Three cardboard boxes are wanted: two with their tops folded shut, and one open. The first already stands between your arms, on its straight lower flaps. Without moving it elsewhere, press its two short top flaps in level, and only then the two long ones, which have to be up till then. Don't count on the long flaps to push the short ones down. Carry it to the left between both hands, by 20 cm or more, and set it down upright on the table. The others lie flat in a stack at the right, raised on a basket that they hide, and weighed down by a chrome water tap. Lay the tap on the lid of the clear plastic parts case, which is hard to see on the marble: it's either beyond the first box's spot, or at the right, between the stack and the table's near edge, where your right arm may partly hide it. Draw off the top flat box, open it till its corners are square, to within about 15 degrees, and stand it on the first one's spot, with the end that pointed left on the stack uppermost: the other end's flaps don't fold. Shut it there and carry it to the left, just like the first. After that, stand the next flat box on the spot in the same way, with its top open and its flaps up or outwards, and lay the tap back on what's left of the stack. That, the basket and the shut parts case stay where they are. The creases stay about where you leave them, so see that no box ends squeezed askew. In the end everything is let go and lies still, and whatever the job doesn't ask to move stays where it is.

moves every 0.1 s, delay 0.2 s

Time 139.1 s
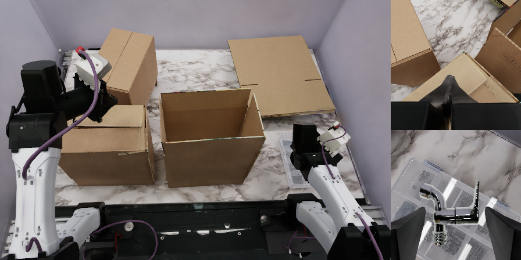C560 R609717352570556544553501415084 L454649358554543572580500440000

R498507499
R498505500
R498504500
R498504500
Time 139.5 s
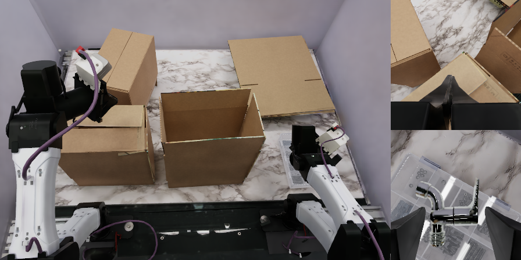C560 R609718351570557543553500415084 L454649358554543572580500440000

R498503500
R498502500
R498502500
R498501500
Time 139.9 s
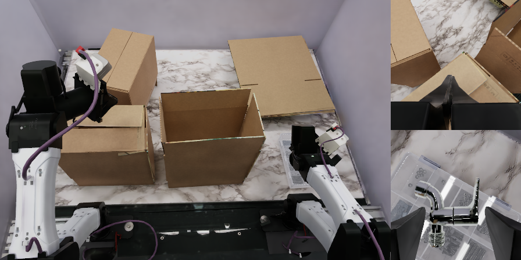C560 R609719351570557543553499415084 L454649358554543572580500440000

hold
hold
R499500501500500501460
R499500501500500501460
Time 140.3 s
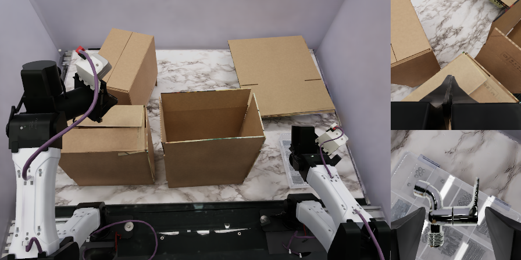C560 R610719351570557543553498415084 L454649358554543572580500440000

R499500501500500501460
R499500500500500501460
R499500500500500501460
R499500500500500501460
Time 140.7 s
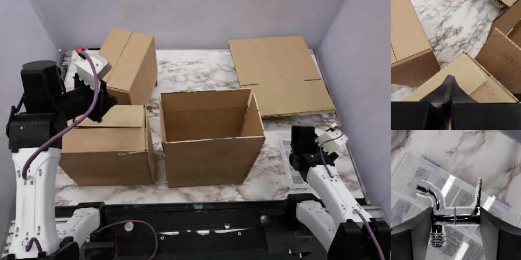C560 R609719351570557543554499416062 L454649358554543572580500440000

R500492496498500500490
R500483492495500500490
R500473492495499500490
R500465495496499500490
R499449509501497500490
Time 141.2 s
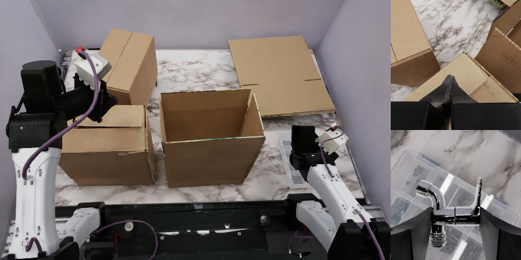C560 R609718349569560540554494416063 L454649358554543572580500440000

R498437521503495499490
R496434539506492499490
R494437551506490499490
R493457554505490499490
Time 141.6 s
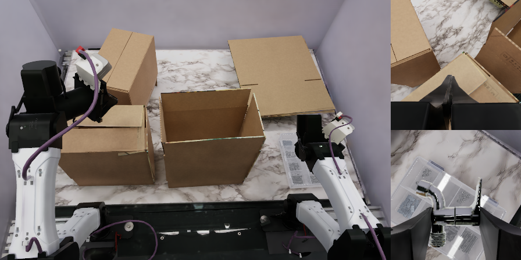C560 R608705353567560544557496418063 L454649358554543572580500440000

R493469554505489499490
R494476553507490499490
R494474555510490499490
R494473560511490499490
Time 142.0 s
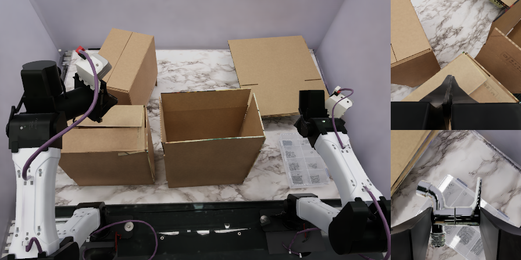C560 R606698366563562547564493424063 L454649358554543572580500440000

R495475555511491500490
R494476555510490500490
R495476556510490500490
R496475552511492499490
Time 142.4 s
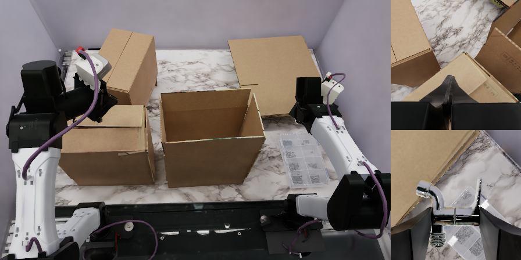C560 R603698380556563553573493432063 L454649358554543572580500440000

R497476555511492499490
R497476556510491499490
R498474553510492500490
R498474555510492500490
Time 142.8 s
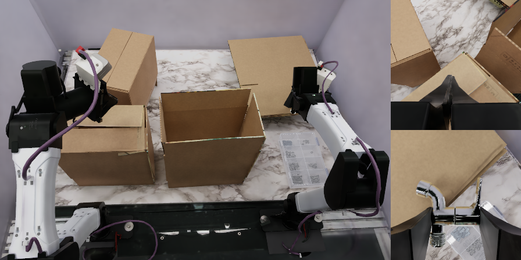C560 R601698391552564557578493438063 L454649358554543572580500440000

R498474555510491500490
R499474551510492500490
R498475554511492500490
R498474555511492500490
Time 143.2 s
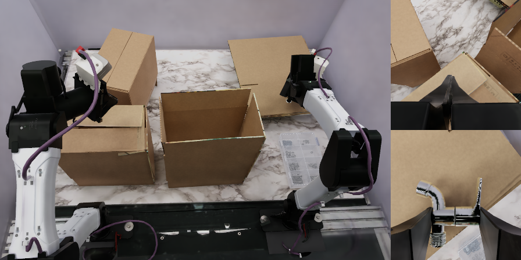C560 R599699403546565561583493445063 L454649358554543572580500440000

R499473553511493500490
R500475555512493500490
R501477552512494500490
R503477544512496500490
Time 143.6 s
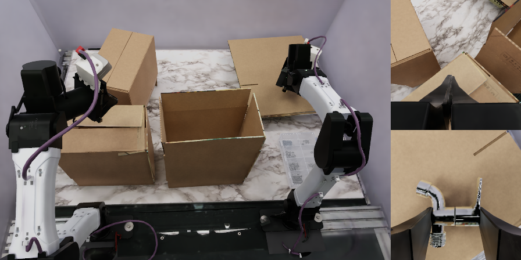C560 R596700416540565564587494452063 L454649358554543572580500440000

R505481533513498500490
R506484523513500499490
R507487518513501499490
R507494515511501499490
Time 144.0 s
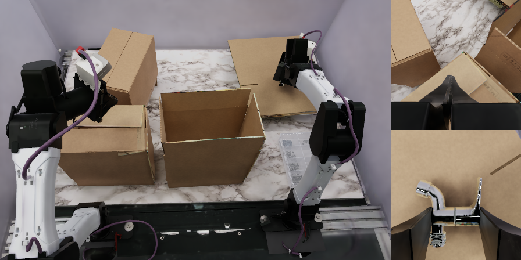C560 R596702424537565567589495455063 L454649358554543572580500440000

R507498511509501499490
R507498510507501499490
R507495509507501499490
R507494509507501499490
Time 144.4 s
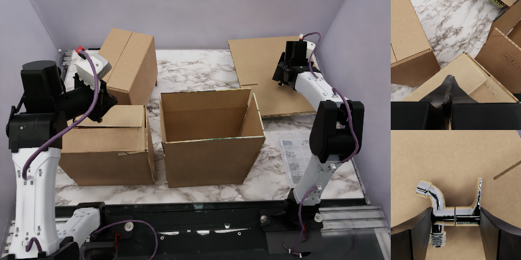C560 R596704425537562569589496455063 L454649358554543572580500440000

R507495508507501500490
R507496507506501500490
R507496507506502500490
R506496506505501500490
